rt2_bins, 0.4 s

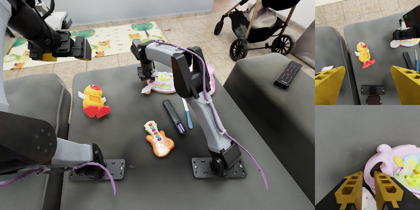R 463 48 24, 29 -1 -96, 7 -100 3, 20. L 274 280 307, 47 1 -88, 3 -100 1, 93. Camera -102 14 570, 58 -2 -81, -2 -100 1

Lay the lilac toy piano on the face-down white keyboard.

0 135 124 149 129 127 129 233 128 128 128 128 128 128 0
